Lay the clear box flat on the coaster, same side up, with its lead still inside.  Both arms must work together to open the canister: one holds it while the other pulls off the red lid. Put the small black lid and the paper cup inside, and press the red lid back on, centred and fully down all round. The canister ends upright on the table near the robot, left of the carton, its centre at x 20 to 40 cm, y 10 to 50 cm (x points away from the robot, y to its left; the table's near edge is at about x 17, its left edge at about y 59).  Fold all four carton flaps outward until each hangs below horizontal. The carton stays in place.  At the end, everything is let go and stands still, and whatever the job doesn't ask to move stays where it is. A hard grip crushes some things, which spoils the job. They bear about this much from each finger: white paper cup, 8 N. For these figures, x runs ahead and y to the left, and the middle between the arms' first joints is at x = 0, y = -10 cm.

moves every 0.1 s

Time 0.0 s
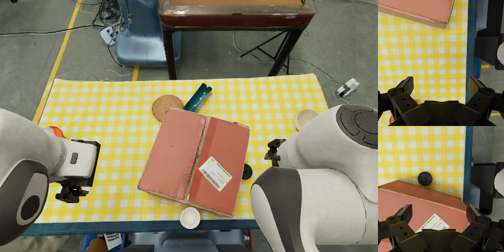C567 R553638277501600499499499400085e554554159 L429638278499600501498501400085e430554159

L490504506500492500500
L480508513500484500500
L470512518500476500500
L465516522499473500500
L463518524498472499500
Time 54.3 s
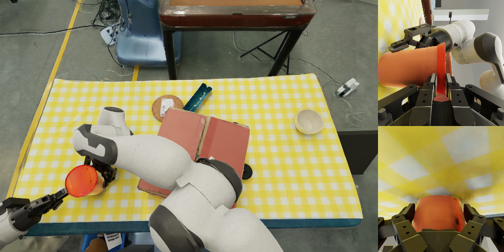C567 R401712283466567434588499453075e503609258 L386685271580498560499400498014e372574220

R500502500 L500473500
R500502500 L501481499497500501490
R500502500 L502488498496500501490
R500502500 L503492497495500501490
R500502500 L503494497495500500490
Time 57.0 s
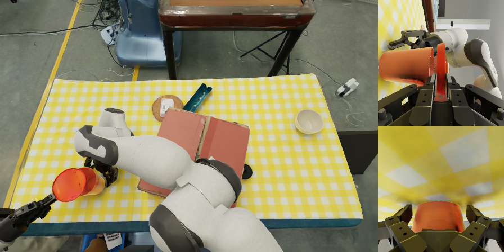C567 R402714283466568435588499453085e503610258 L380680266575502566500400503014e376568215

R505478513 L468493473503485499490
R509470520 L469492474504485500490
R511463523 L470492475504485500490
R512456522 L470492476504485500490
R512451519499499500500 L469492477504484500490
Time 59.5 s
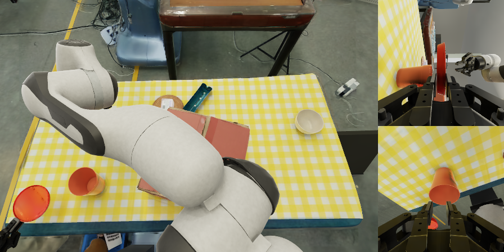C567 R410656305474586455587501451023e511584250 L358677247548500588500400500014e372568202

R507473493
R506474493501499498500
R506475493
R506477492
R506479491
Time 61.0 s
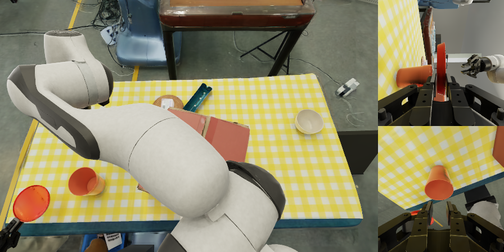C567 R412649303478587456588498453023e511581248 L358677247548500588500400500014e372568202

R497498501
R498498502
R498499502
hold
hold
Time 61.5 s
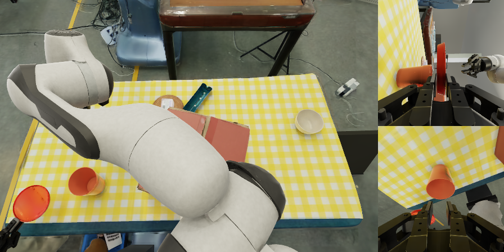C567 R412648303477587456588499452023e512580248 L358677247548500588500400500014e372568202

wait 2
R501499499e501498499
R503498495502498499500e502494495
R506496489503497497500e504486489
R511494481506496494500e506476481
R518492473509495492500e509466472
R526491466512494489500e514457463
R536490461515493486500e519451454
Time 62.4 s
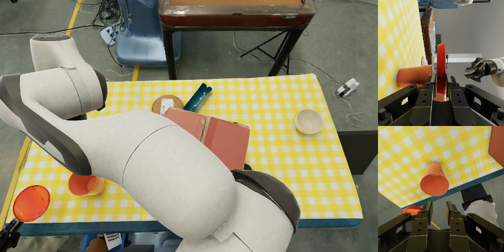C567 R414645296482590459590498456023e514573241 L358677247548500588500400500014e372568202

R546490458517493484500e525448447
R554490455519493484500e531447440
R562492453520494484500e538448435
R569493452521494484500e545451431
R575496452522494485500e551456429
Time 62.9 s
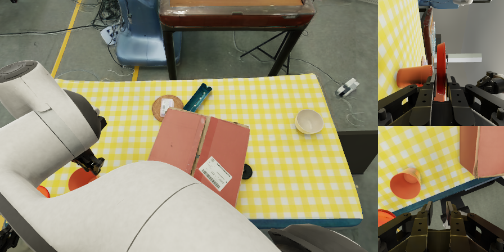C567 R431641280500597477593491464023e525556222 L358677247548500588500400500014e372568202

R579498453522493486500e557463428
R582502454521493488500e562470429
R583505456521493489500e566478431
R582509460520492491500e568486435
R579512463520492492500e568493439
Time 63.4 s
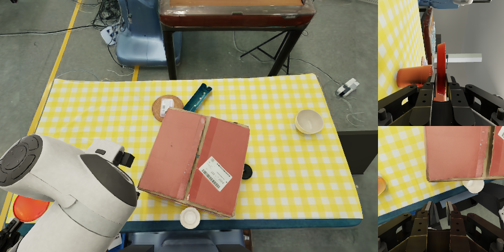C567 R460642263515599498594486470023e546546200 L358677247548500588500400500014e372568202

R573514467519492493500e567499445
R567516471517492495500e564505452
R559516476516492496500e559509459
R550515481514492497500e553511466
R541512486513493498500e545512473
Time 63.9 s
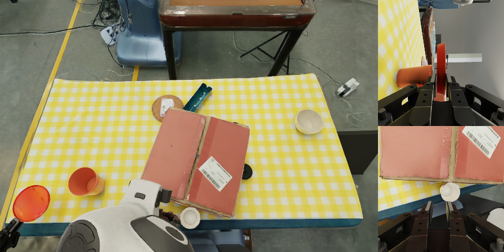C567 R483650252520597513596483477023e566547184 L358677247548500588500400500014e372568202

R530508492511495499500e536511480
R519503497509496499500e526508487
R509498502508498499500e515505493
R503494506507498499500
R499493508506499499500
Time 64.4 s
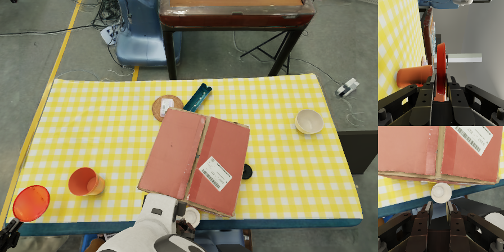C567 R490653248520596517597484480023e574550179 L358677247548500588500400500014e372568202

R498493509506499499500
R498493509506499499500
R498493509506499499500
R498494507505499500500
R498494504503499500500
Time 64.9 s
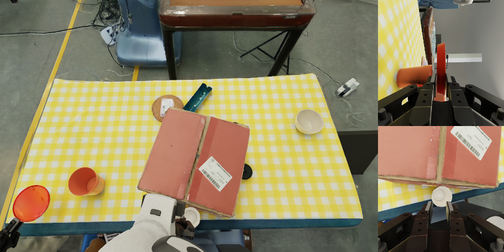C567 R490653250520596521597484480023e574550180 L358677247548500588500400500014e372568202

R498496502
R499497501
R500498501
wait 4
R501515501
R501530501
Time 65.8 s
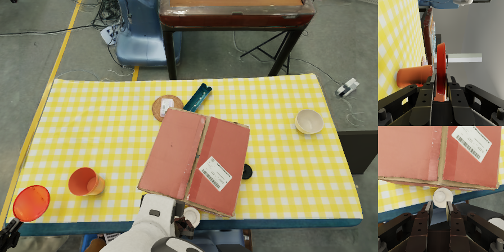C567 R489652251519595523597485480023e574550180 L358677247548500588500400500014e372568202

R501536501
R501547502
R500552503
R500547504
R500549505
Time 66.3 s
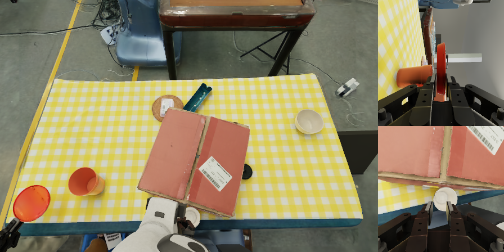C567 R490666250519595524597485481023e568548184 L358677247548500588500400500014e372568202

R500547506
R500545505
R500535504
R500531503
R500527503
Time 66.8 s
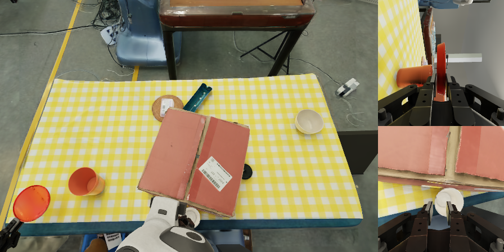C567 R490677251520595523597485481023e559546190 L358677247548500588500400500014e372568202

R500525503
R500524502
R500522501
R500521500
R500520500
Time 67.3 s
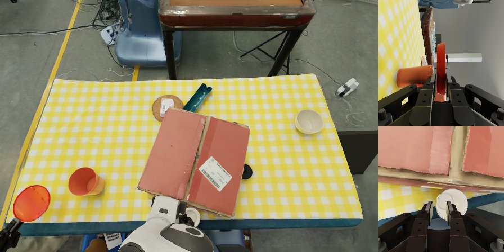C567 R490682252520595523597485480023e555545193 L358677247548500588500400500014e372568202

R500519500
R500519500
R500516500
R500513500
R500511499
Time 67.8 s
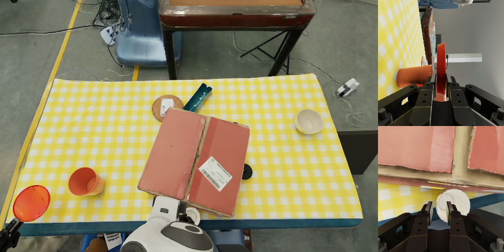C567 R490685252520595523597484480023e552545195 L358677247548500588500400500014e372568202

R499509500
R499508500
R499508500
R500508500
R500507499
